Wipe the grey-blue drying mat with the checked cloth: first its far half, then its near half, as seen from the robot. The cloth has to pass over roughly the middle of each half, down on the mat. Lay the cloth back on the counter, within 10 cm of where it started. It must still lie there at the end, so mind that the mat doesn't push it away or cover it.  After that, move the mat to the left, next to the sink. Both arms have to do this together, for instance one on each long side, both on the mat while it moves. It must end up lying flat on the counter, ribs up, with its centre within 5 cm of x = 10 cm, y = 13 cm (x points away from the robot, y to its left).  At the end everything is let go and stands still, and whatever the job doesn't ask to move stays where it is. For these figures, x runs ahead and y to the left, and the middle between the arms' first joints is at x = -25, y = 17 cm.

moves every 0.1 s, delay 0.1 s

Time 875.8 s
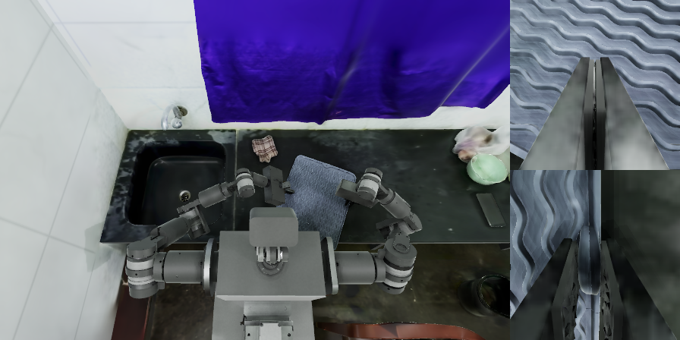C563 R611802360500600500592500461009e654763325 L549800374571570503503501400000e437769343

R492499506500492500493 L489501490500501503500
R493499504500494500492e490504505 L492501492e499507495
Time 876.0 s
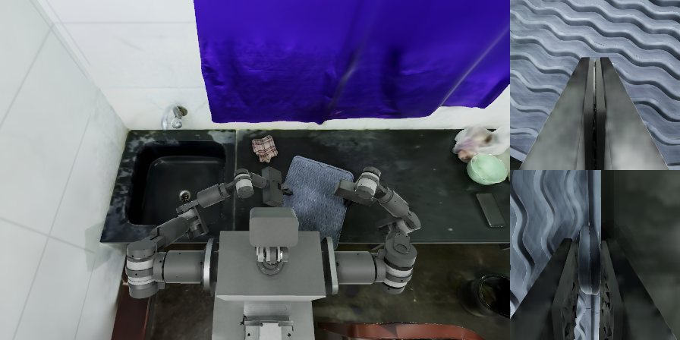C563 R609802361500600501594500467009e652762327 L546801372570572502502501400000e436770342

R493500504500494500492e489505505 L492501492500501502500e500507494
R491500505500493500492 L490501490500502503500
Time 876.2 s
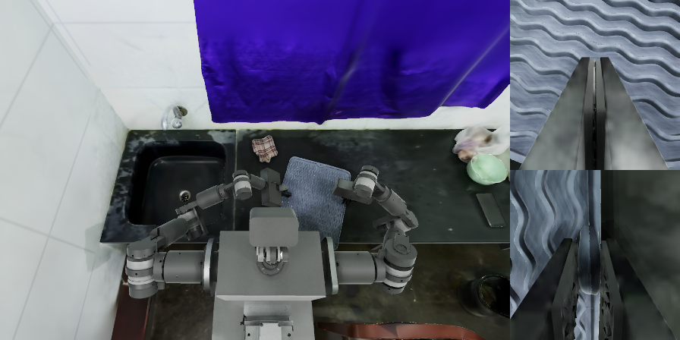C563 R608801362501600501595500470009e651763328 L545801371569572502502501400000e435770342

R490500506499493501492 L489502490500502503500
R492500505500494501492 L492501493
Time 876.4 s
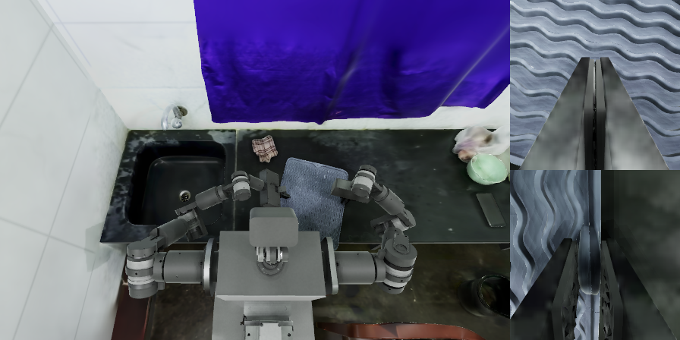C563 R606802363500600500597500475009e649763329 L542801368567574501500502400000e434771341

R491500504500494500492 L492501492500501503500
R490500504500493500492 L490501491500501504500e501505496
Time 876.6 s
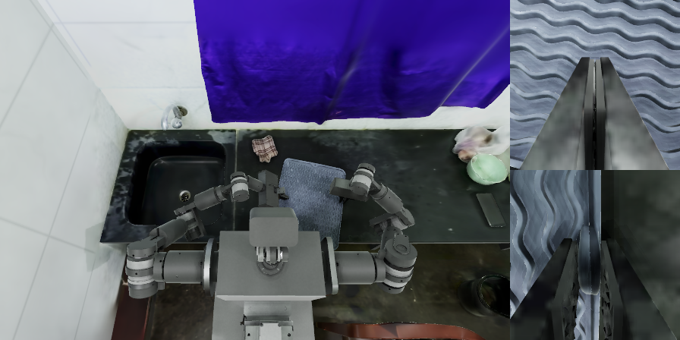C563 R605802364500600500597500477009e648763330 L541801367567574501499502400000e434772341

R488500505500492500492 L488501491500501503500e501506494
R491500504500494500493e487504505 L491501492500501502500
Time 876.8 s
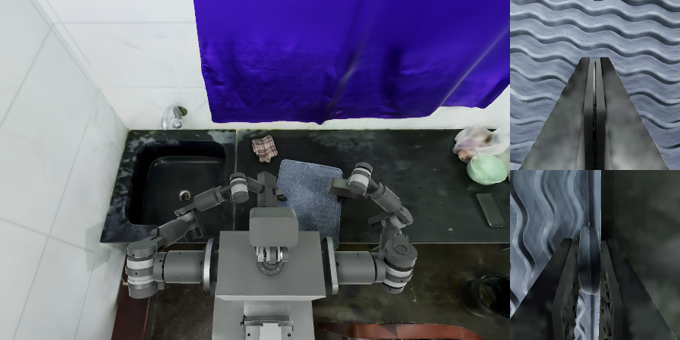C563 R603802365500600500598500482009e646763331 L539801365565576500499501400000e434772341

R489500504500494500492e486505505 L490501493500502503500
R487500505500494500492 L488501492500502504500
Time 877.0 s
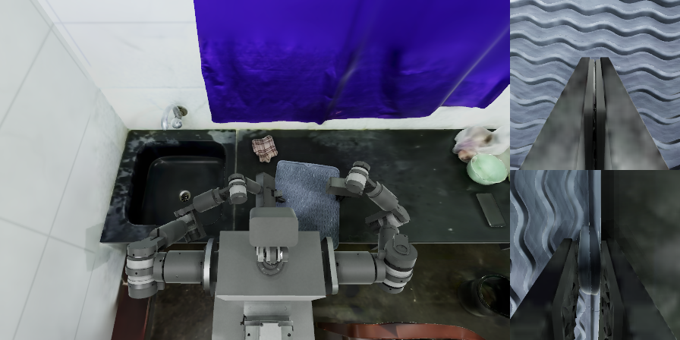C563 R601802367500600501599500486009e644763332 L537801364564577500497502400000e433773340

R486500504500493500493 L487501492500501504500
R490500503500495500493 L491501494500501503500e502504496
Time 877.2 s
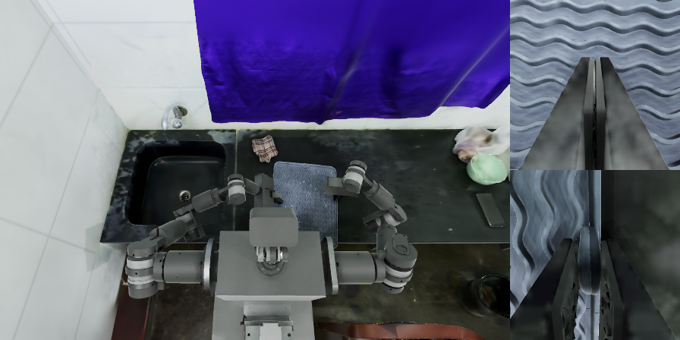C563 R598802367500600500599500489009e642763333 L534801362561579499496502400000e433773340

R490500503500496500492 L491501495500502503500e503504496
R487500503500496500493 L489501494500502504500
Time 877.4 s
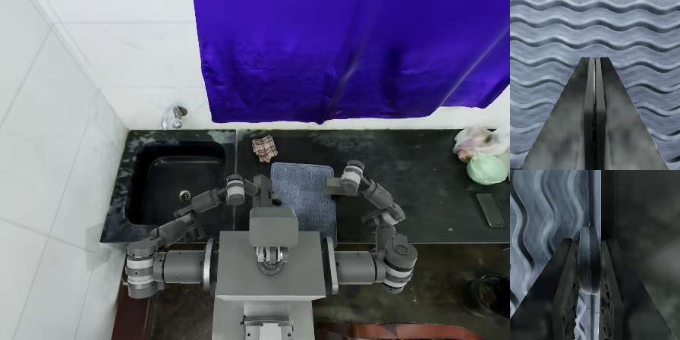C563 R596802368500600501600500492009e640763335 L533801361560580498496501400000e433773340

R485500502500495500492e484503505 L487501495500502504500
R489500502500496500493e486505503 L490501496
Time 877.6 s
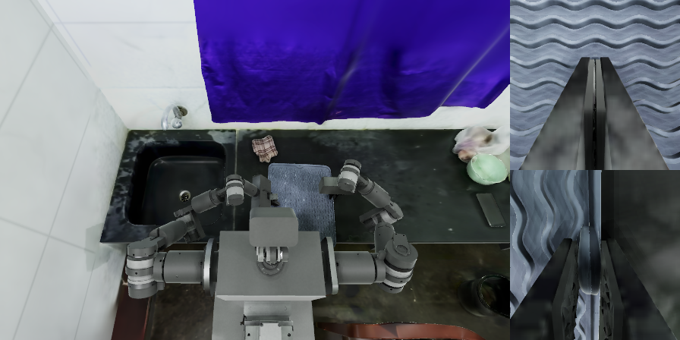C563 R594802369501600501600499495009e638763336 L530801360558582498494502400000e433773340

R489500501 L490501498500501503500
R487500500 L488501498501501504500
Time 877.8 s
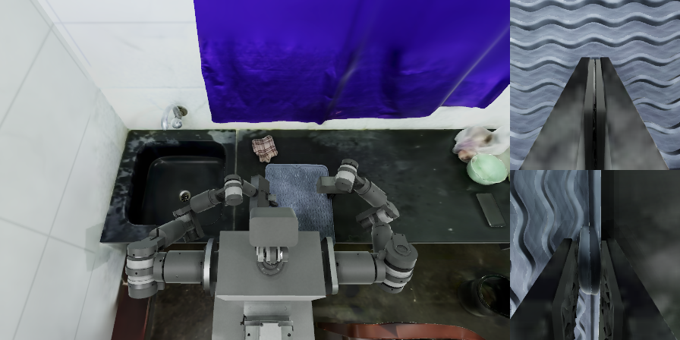C563 R591802369501600501600499497009e635763337 L528801359556583497493501400000e432773340

R485499500500498501492 L486501498501502505500e500500500
R488500500 L489501499500502503500e502501498
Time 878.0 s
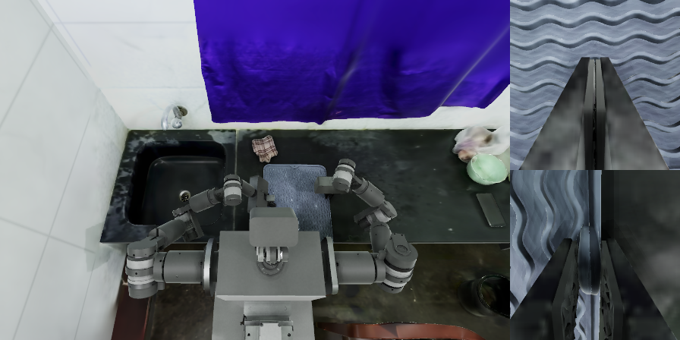C563 R589802369500600501600500497009e633764337 L526801358554584497492502400000e431773341

R488500500 L488501499500502503500
R486500500 L486501499500502504500
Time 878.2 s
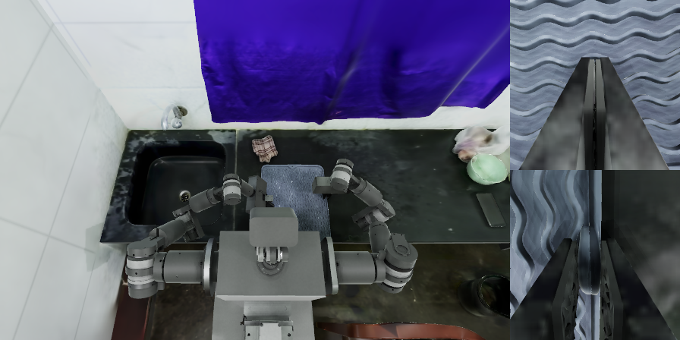C563 R586802369500600501600500498009e632763338 L523801358552585496490501400000e431773341

R485500500e483503503 L485501500500502505500
R489500500e485504502 L489500500500501503500
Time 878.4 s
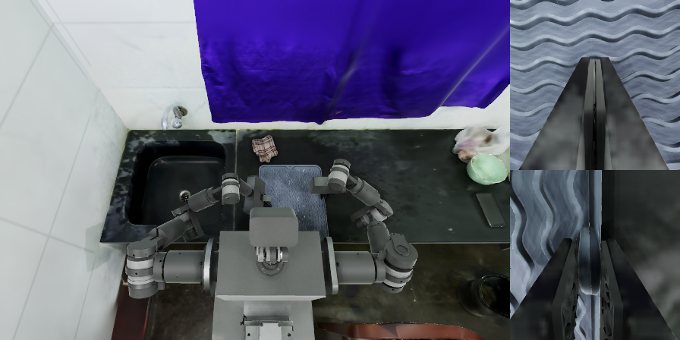C563 R583802370500600501600500499009e629764339 L520801358548587495489501401000e431772342

R488499500 L489501500500501503500
R486500500 L487501500500502504500
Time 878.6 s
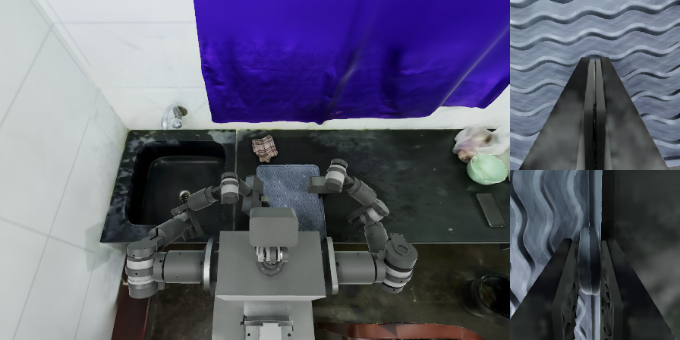C563 R581802370500600501600500499009e626764339 L518801358547588495488501401000e430772342

R485500500 L485501500501502505500
R488500499 L489501500501501504500
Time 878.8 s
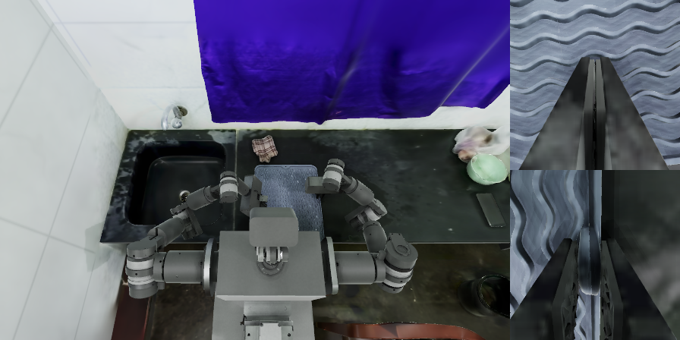C563 R579802369500600500600500498009e624764340 L515801358544589495487501401000e429771343

R489500500 L489501500500501503500e501501499
R487500500 L486500500500502504500e500501499
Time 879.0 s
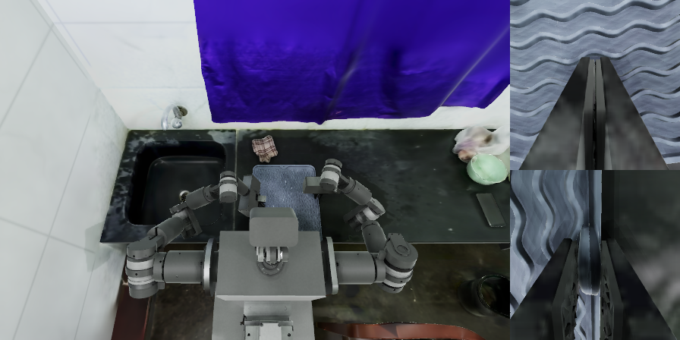C563 R576802369500600501600500498009e622764340 L513802358542591495486501401000e429770343

R484499500 L485501500500502505500
R488500500e485502500 L489501500500502503500
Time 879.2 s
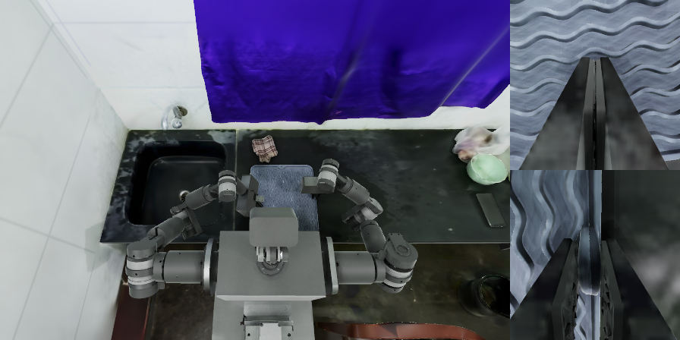C563 R573802370500600501600500499009e620764341 L510802358539592494484500401000e429770343

R489500500e485503500 L489501500500502503500
R486500499 L486500499500502504500
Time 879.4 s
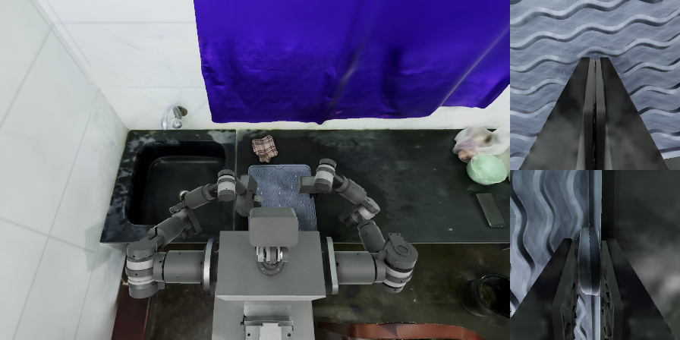C563 R571802370500600501600500499009e617764341 L508802358537593494483500401000e428770344

R485500499 L485500500500502504500
R488500500 L489501500500501503500
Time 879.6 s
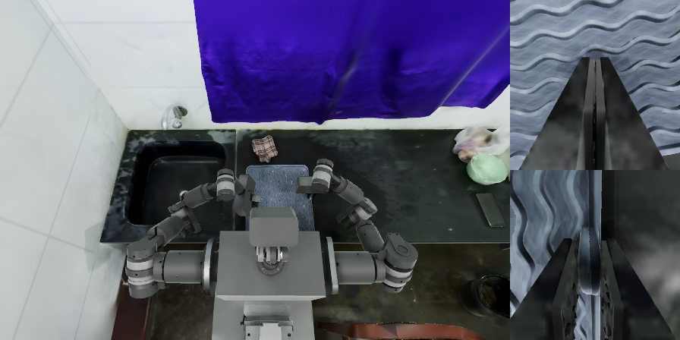C563 R568802370500600501600500499009e615764341 L504802358534594493481500402000e427769344

R491500500 L492500500501501503500
R491500500 L491500500500501503500
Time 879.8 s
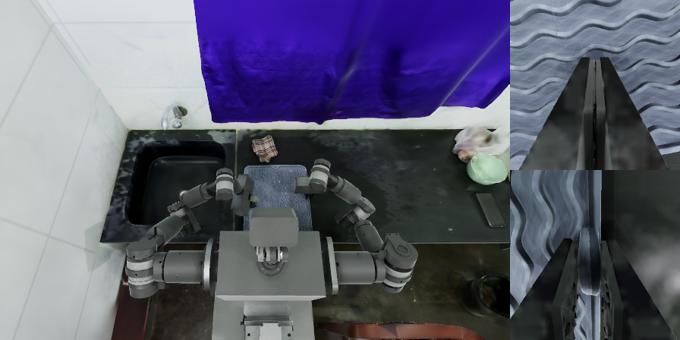C563 R566802370500600500600500499009e613764342 L503802358532594493481500402000e427769345

R492500500 L492499500e502502498
R494499500 L494499500500500502500e503503498
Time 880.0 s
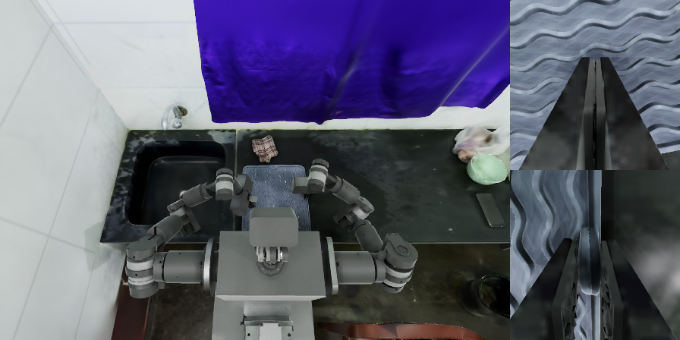C563 R564802370500600501600500499009e612763342 L501802358530595493480499402000e427769345

R497498500499500500531 L498495499
R499498500499500500531 L499490500
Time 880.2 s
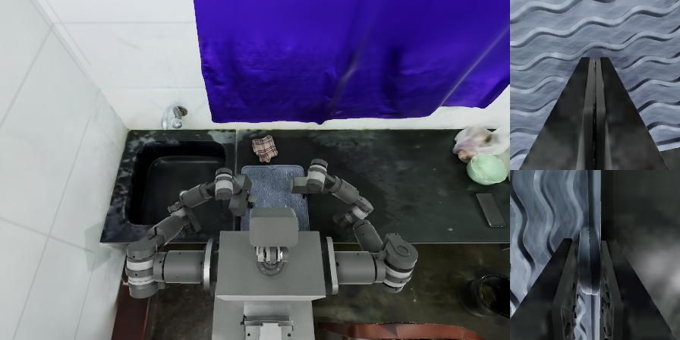C563 R563802370500600500600500499023e611763342 L499802358528596493480499402000e428768345

R500495500500500500515 L500487500500500500539
R500493500 L500486500500500500539
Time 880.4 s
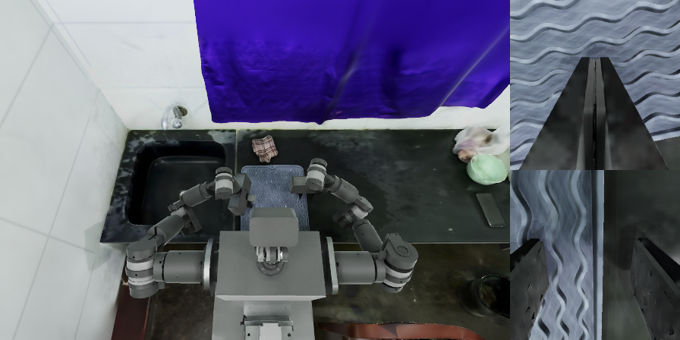C563 R563801370499600500600501499039e611762342 L499799358528596494480499402018e428767346

R500495499 L501492500500500499520
R502493499 L500493498
